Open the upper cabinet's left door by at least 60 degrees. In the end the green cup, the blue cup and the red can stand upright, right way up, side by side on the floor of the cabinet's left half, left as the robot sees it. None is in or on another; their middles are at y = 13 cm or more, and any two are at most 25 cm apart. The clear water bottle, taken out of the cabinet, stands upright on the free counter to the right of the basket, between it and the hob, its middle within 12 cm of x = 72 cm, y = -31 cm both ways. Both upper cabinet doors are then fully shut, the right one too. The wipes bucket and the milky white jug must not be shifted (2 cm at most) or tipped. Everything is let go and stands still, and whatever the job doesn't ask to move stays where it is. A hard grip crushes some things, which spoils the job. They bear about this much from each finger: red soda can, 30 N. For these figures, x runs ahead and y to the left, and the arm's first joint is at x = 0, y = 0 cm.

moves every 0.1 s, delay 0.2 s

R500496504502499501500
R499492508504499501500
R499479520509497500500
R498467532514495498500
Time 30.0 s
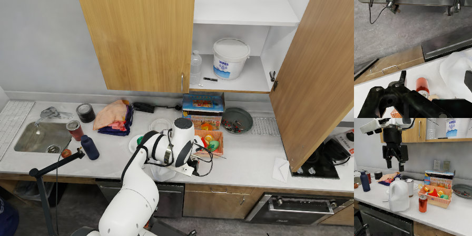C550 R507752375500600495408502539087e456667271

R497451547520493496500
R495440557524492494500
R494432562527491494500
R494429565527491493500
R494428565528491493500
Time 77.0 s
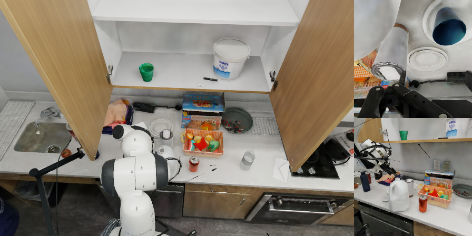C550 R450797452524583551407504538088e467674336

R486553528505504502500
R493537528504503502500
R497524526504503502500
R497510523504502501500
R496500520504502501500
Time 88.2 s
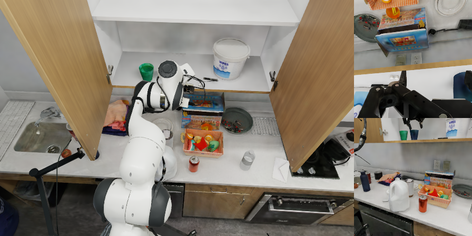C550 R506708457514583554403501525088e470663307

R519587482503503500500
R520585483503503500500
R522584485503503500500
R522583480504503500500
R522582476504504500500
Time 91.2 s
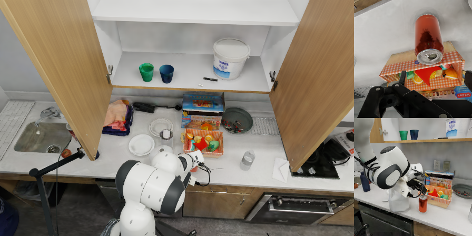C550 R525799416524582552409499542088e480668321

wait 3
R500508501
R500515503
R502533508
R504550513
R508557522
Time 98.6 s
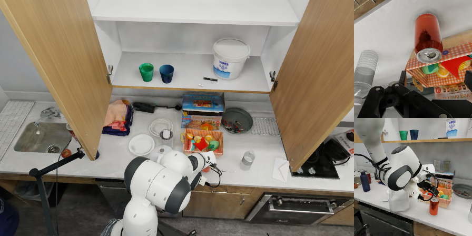C550 R543798416531581550415499553087e485670324

hold
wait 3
R500506502
R501513503
R504531508
R507545513
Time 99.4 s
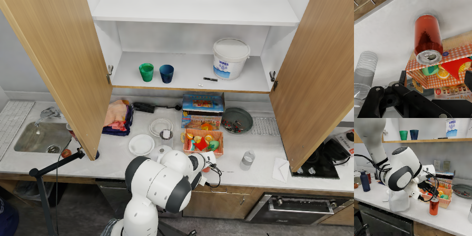C550 R543800416530582549415499553087e487672326

R510552519
R513554523
R515547525
R516539526
R514528522
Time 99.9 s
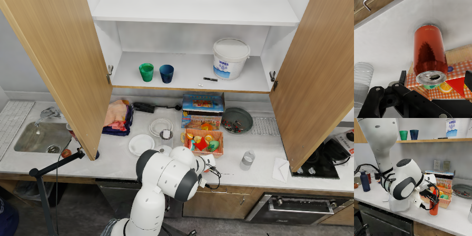C550 R545816420530582548415500553087e494680337

R512520519
R508510513
R505503508
R503499504
R502497502
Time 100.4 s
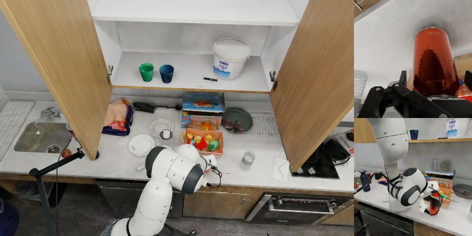C550 R549825426530582548415500553087e498688345

R502497501
R501497501
R501498500
hold
hold
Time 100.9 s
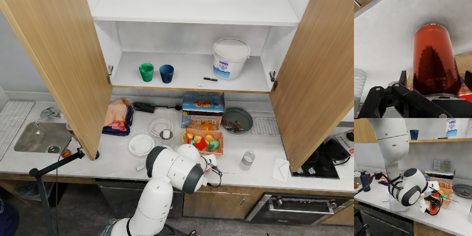C550 R549824426531581550415500553087e499689346

hold
R499500499500500500478
R499500499500500500478
R499500499500500500480
R499500499499500500490
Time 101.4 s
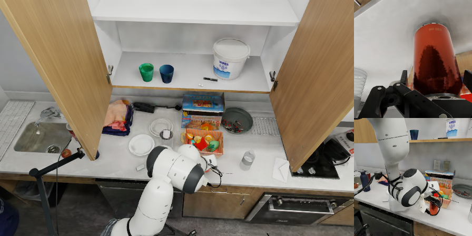C550 R550824426531581550415499553076e499689346

hold
hold
hold
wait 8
R501500498
R501500498
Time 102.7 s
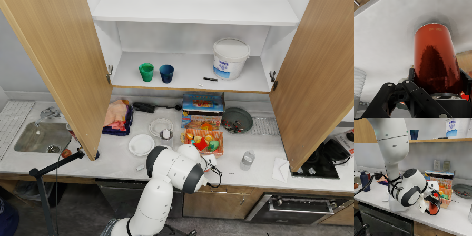C550 R549824427531581550415499553066e499689346

R501500498
R501500498
R501500498
R501500498
hold
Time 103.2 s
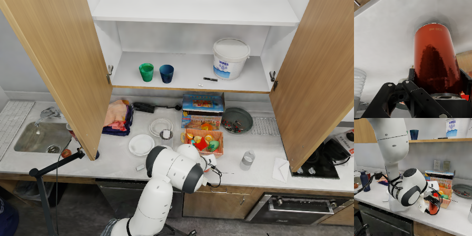C550 R549824427531581550415499553066e498688346

hold
R500493499
R500485500
R500463501
R501441503
R503421508
R505409510
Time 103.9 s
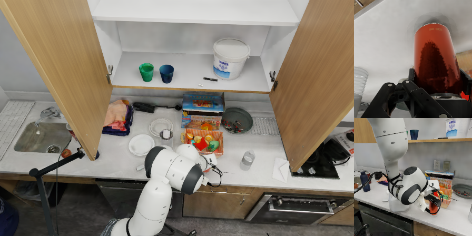C550 R550819426531582549415500553066e496684342

R505415511
R505425511
R504447508
R504465508
R504481507
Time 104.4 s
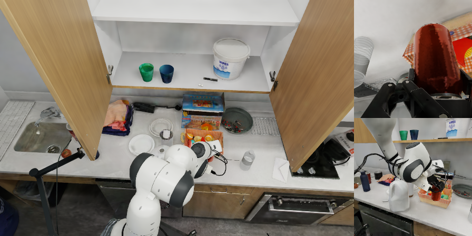C550 R552791430530582549415500553066e488672328

R505491507
R505495507
R505496508
R505496508
R505495508
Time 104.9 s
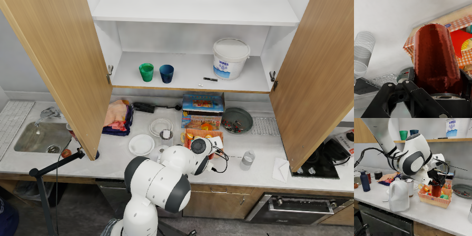C550 R552787430530582548415500553066e485670324

R505495508
R505496507
R503499505
R502501503
R501503502
R501503502
R501502502
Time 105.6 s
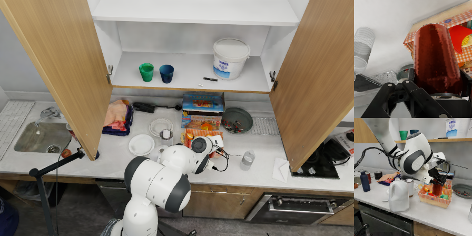C550 R552786431531581549415500553066e485670324

hold
hold
hold
hold
hold
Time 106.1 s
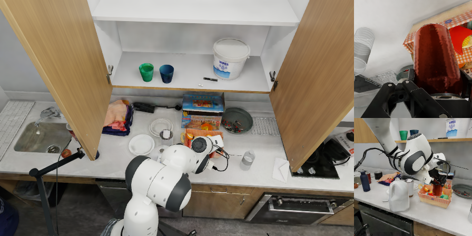C550 R553787432531581549415500553066e486671325

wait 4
R496496503500499500500
R493492507500498500500
R483478519500496500500
R475465529500494500500
R466448537500493500500
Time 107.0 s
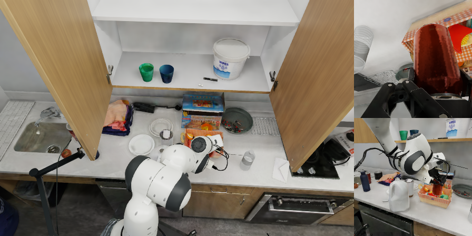C550 R552785434531581551415500552066e485670325

R462436538498493501500
R463425531498494501500
R466419524497495501500
R471415513497497501500
R475413506496498501500
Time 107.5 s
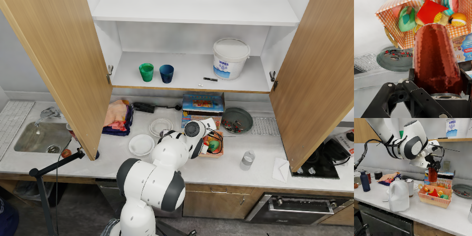C550 R538764450526579556410499543066e479668321

R478412499496499501500
R480412494496498501500
R481412491497498500500
R481412490497497500500
R480413491496496500500
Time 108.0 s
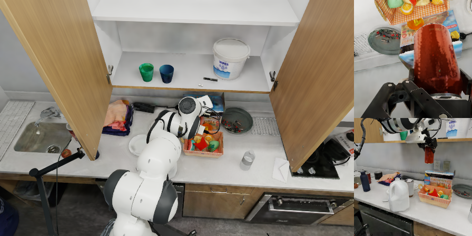C550 R530731455523579557408499538066e474664311

R480413492496496500500
R479415498496495501500
R479417503496495501500
R479433521496494500500
R480448539496494500500
